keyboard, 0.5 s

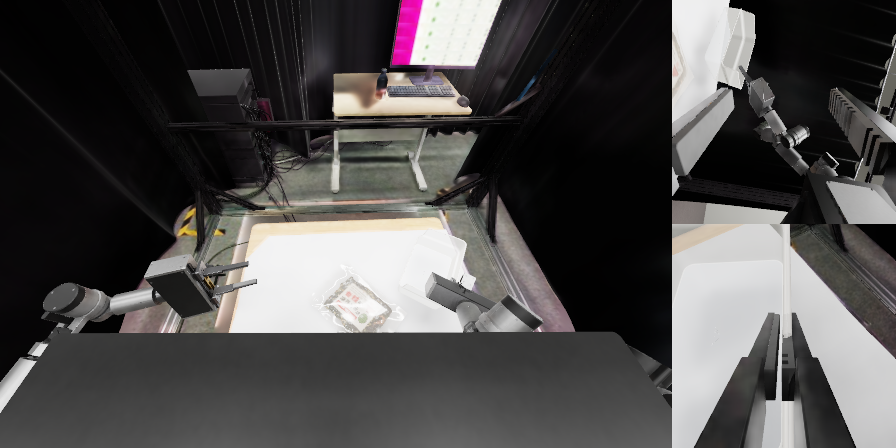R 336 624 278, 33 68 66, 87 5 -49, 3. L -213 495 240, 97 0 26, -6 -97 22, 57. Base. Head 0 52. Camera 738, -1 79 62, 100 1 0

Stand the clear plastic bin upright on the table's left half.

R> a12 r16 w3 k5 j9 x3 L> x2
